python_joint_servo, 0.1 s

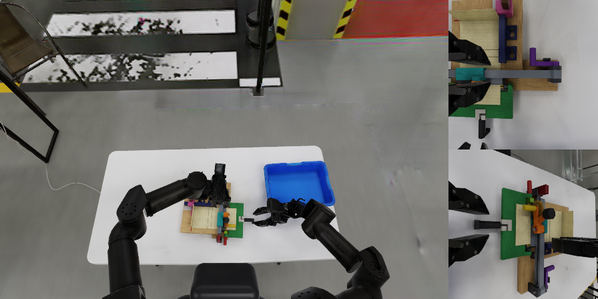R joints -36 -56 57 -92 -21 8 52, 401 -147 62, 3 70 -72, 100 -4 0, 36. L joints -81 21 -94 -77 158 34 74, 450 20 114, 3 0 -100, -5 -100 0, 29. Camera 55 -30 1339, 49 2 -87, 1 -100 -2
right.servo_j([-0.622, -0.976, 0.989, -1.600, -0.370, 0.133, 0.911])
right.gripper.move(0.036)
left.servo_j([-1.412, 0.364, -1.633, -1.344, 2.759, 0.586, 1.286])
left.gripper.move(0.029)

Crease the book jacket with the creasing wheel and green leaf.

left.servo_j([-1.389, 0.432, -1.629, -1.681, 2.658, 0.329, 1.370])
left.gripper.move(0.041)
